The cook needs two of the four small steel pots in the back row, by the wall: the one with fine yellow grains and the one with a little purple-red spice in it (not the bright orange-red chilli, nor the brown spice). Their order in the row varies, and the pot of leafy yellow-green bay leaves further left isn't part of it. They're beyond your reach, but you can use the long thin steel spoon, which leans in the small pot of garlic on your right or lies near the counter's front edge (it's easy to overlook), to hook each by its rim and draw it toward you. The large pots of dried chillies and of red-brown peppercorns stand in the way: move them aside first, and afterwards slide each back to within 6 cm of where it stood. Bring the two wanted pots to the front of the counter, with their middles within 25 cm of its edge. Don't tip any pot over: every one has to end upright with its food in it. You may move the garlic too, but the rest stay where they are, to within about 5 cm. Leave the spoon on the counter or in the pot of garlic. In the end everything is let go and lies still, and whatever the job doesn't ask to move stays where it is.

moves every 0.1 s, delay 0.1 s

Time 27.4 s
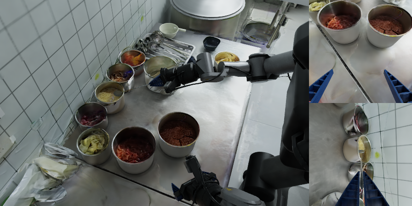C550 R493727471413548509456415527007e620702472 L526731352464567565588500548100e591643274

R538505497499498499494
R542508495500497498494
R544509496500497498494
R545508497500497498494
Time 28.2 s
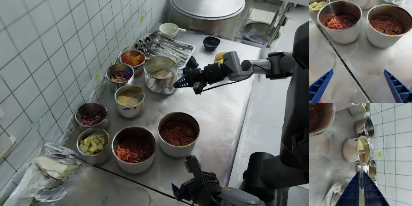C550 R524726467412547501454414521007e648707483 L526731352464567565588500548100e591643274

R544508505503494498494
R545508506503493498494
R545508509504493498494
R544508511505493498494
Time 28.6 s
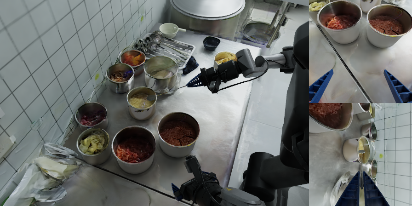C550 R540727468412547495453413513007e665701489 L526731352464567565588500548100e591643274

R544508512505493498494
R544508513506492498494
R544509514507492498494
R544509515508492499494e533452507
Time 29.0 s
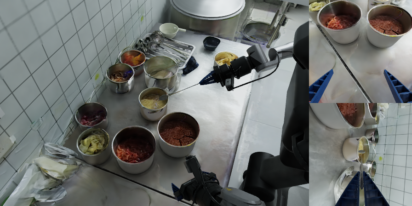C550 R554727471412546488453412502007e680687495 L526731352464567565588500548100e591643274

R544509515508492499494
R544509516509492498494
R544509518510493498494
R544511519511493498494
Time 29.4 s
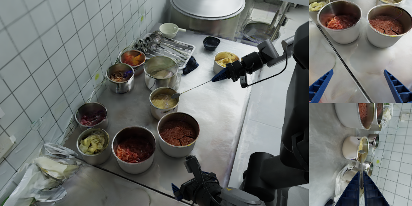C550 R572726477413546482457411483007e692666497 L526731352464567565588500548100e591643274

R544512519511494499494
R545512520511495499494
R545511520509497499493
R544510520507499498493
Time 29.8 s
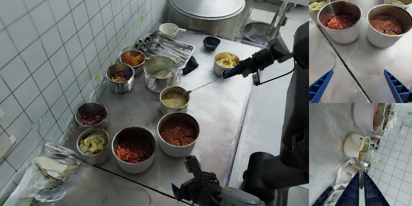C550 R587727483413546479463414465008e699654493 L526731352464567565588500548100e591643274

R543510521504501498493
R543509520503502498493
R540505519501502499494e507483490
R539504519500503500494e504484493
